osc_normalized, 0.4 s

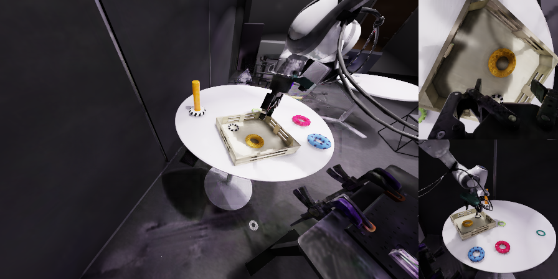R 567 107 124, -13 26 -96, -33 90 29, 88. Camera 269 524 440, 63 -31 -71, -43 -90 1

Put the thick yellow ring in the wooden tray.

done
